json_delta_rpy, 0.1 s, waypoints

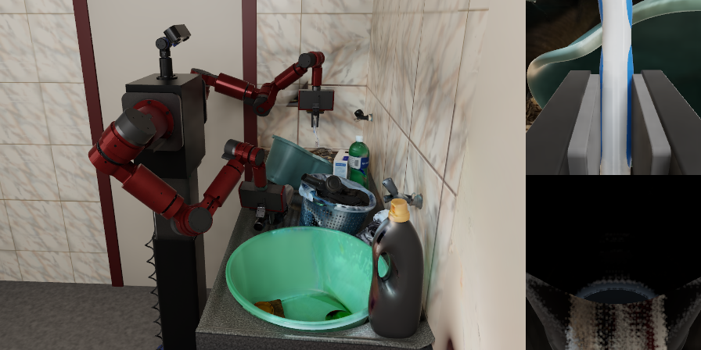R 357 -124 128, 6 36 -93, -98 18 1, 36. L 522 376 350, 0 0 -100, -100 -4 0, 10. Camera 490 -1494 791, -10 93 -34, 99 10 0

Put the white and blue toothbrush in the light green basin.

{"right": {"position": {"x": 1.2, "y": 0.2, "z": -7.8}, "rotation": {"roll": 0.8, "pitch": 0.0, "yaw": -0.1}, "grip": 0.00}, "left": {"position": {"x": 0.1, "y": -0.3, "z": 0.1}, "rotation": {"roll": 0.1, "pitch": 0.1, "yaw": -0.1}, "grip": 0.00}}
